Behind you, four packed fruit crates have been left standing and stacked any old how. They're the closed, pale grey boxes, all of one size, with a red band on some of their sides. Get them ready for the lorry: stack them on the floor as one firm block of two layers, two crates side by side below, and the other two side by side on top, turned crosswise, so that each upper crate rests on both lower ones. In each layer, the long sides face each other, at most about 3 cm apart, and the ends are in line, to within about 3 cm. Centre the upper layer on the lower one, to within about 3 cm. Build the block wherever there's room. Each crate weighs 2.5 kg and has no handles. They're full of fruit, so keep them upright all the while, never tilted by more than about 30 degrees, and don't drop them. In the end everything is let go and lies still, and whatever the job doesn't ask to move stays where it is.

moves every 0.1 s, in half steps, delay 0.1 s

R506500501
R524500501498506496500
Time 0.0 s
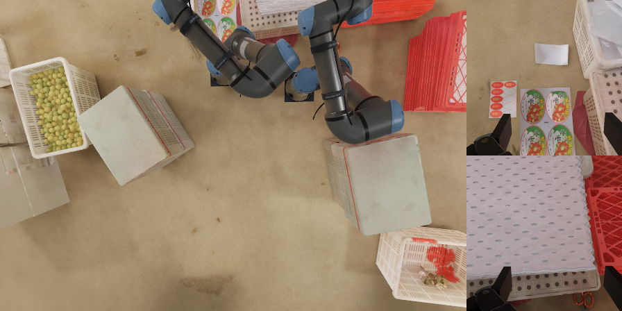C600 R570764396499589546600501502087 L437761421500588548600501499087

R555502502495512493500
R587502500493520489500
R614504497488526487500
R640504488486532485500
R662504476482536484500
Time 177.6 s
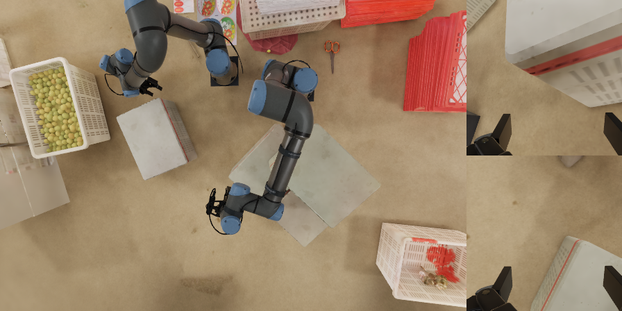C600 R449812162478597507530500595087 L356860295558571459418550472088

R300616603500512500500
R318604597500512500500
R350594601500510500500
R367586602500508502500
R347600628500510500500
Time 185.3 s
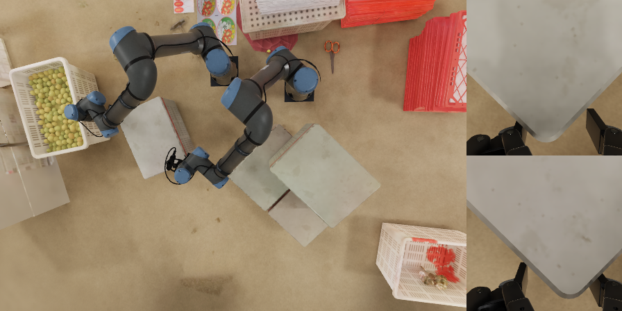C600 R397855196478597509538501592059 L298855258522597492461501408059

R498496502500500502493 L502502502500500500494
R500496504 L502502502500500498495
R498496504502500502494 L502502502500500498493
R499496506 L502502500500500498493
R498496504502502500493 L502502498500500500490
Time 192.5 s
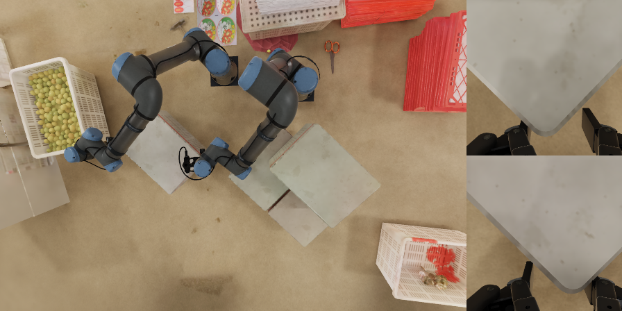C600 R426840199478597499496500600048 L308839215524597502502501400051

R507464469 L524476463
R505464469 L524476463
R505464471 L524478465
R507462469 L524474461
R508460467 L526472459
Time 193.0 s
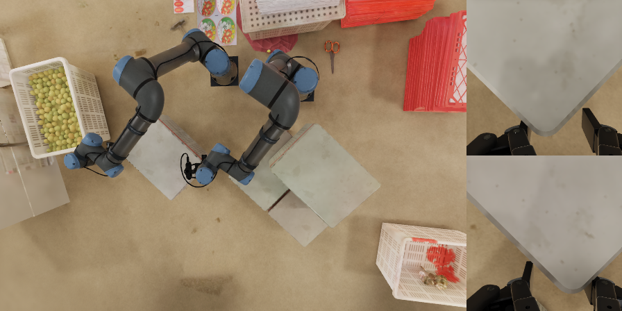C600 R429835192478597499496500600048 L312834209523597502502501400051

R509454459 L529468452
R511452456 L531468450
R513448454 L532464448
R513450456 L532464448
R512454460 L531466452
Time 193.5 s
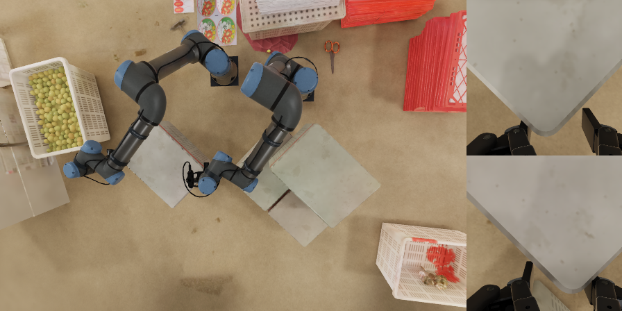C600 R434827183478597499496500600048 L316826199523597502502501400051

R510456465 L529470456
R502470480 L521484473
R495480491 L514494484
R490490501 L509500495
R490490501 L509500495
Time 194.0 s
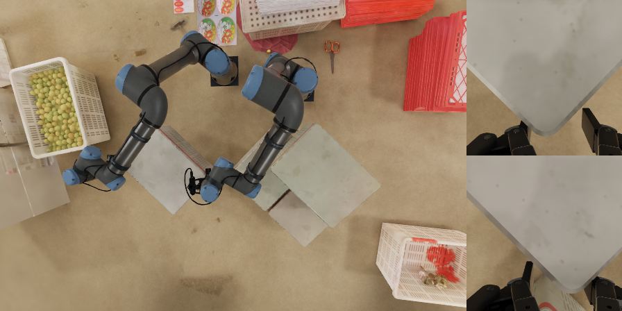C600 R436823178477597499496500600048 L319822195523597502502501400051

R490490501 L509500495
R490490501 L509500495
R490490501 L509500495
R490490501 L509500495
R492488499 L511498491
R495484494 L513494488
R499480490 L516490484
R501478488 L518488480
R502474484 L519486476
R504470481 L523482473
R507466477 L527478469
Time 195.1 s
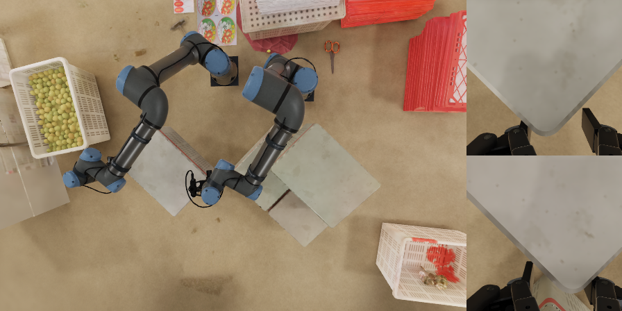C600 R438820175477597499496500600048 L321819192523597502502501400051

R511466477 L529474469
R515460472 L534470464
R517458470 L536468462
R522452467 L541464457
R524450465 L543462457
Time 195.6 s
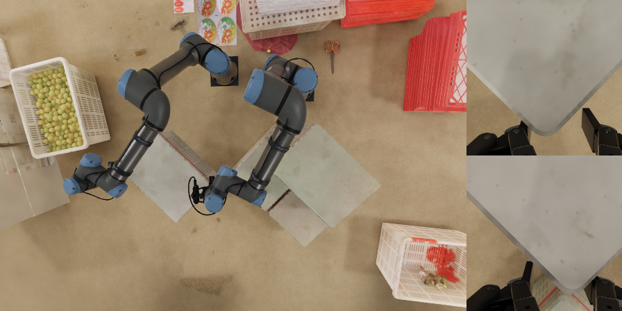C600 R443814169477597499496500600048 L326813185523597502502501400051

R528448465 L547460456
R528446463 L547458454
R528448465 L547460454
R526450465 L547460456
R526454467 L546464459
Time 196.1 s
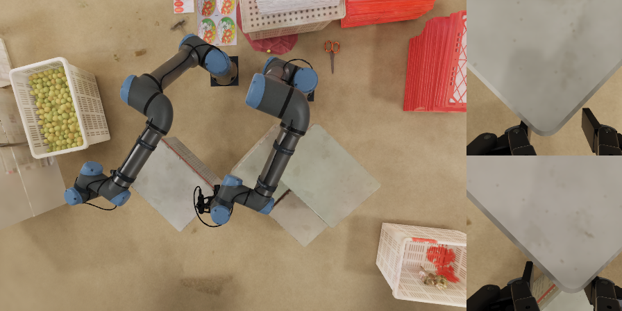C600 R452805160477597499496500600048 L334804177523597502502501400051

R527456469 L548462460
R529456471 L548464462
R529458473 L548464464
R526462477 L547470469
R524466481 L543472471
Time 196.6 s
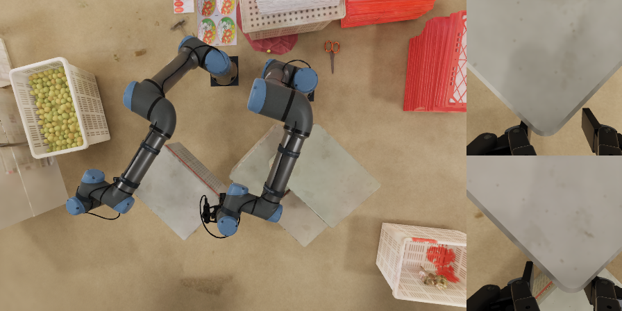C600 R460797153477597499496500600048 L343796170523597502502501400051

R521470486 L541476475
R521470486 L541474475
R521472488 L542480479
R519472488 L540478479
R515478492 L536482484
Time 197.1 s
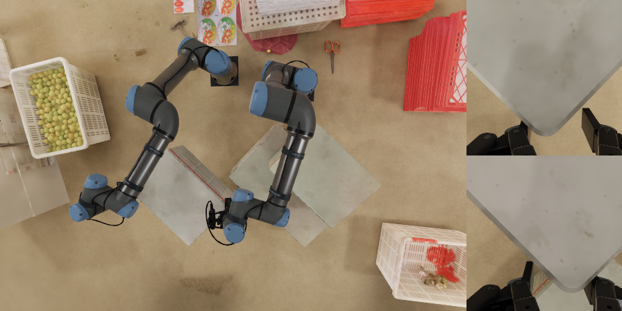C600 R467792150477597499496500600048 L349792166524597502502502400051

R515478492 L536480484
R517480494 L539482486
R521476492 L542482483
R521476494 L541480485
R517476494 L538484484
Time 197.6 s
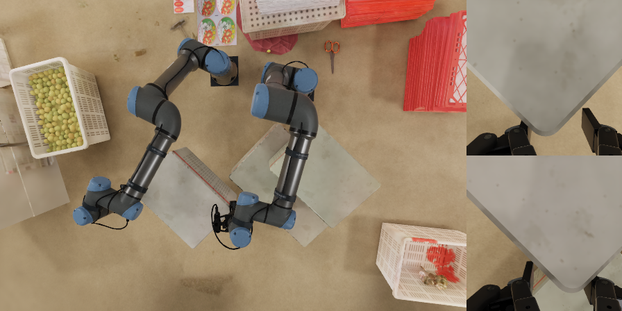C600 R473790147477597499496500600048 L355790164524597502502502400051

R518478496 L537484486
R517480494 L539486488
R521480494 L543486487
R523480493 L545486487
R520480496 L541486485
